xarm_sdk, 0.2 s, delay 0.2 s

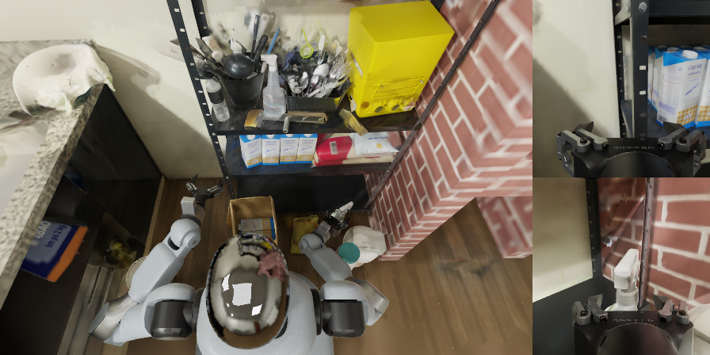R 528 -409 172, 68 -66 -30, -69 -72 1, 75. L 536 208 524, 96 -14 -26, -15 -99 -1, 102. Camera -103 -37 1483, 54 1 -84, -1 -100 -2
right.set_servo_cartesian([527.7, -409.1, 171.7, 178.8, -72.5, -42.8])
right.set_gripper_position(628)
left.set_servo_cartesian([536.2, 207.6, 523.6, -177.8, -74.9, -10.5])
left.set_gripper_position(850)

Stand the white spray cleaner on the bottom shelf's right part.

right.set_servo_cartesian([529.9, -411.4, 170.8, 179.9, -72.4, -44.2])
right.set_gripper_position(9)
